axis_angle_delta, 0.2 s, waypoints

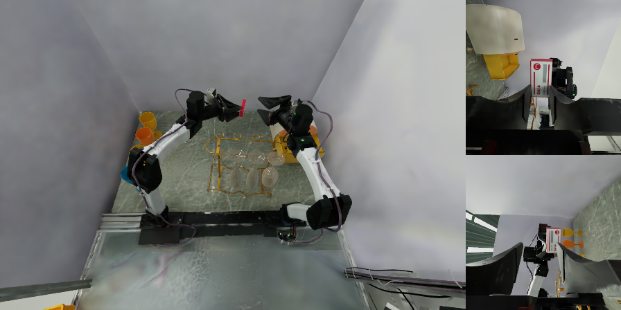R 383 -155 416, 88 48 -2, 3 -9 -99, 63. L 393 -60 375, 42 -91 -4, 0 -5 100, 32. Camera -193 1 961, 52 -4 -85, -2 -100 4

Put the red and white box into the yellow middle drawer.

right position: 0.4 -0.2 0.4; rotation: 0.50 -0.25 -0.83 2.2; gripper: 6.4
left position: 0.6 -0.1 4.0; rotation: -0.95 -0.07 0.29 6.9; gripper: 0.0
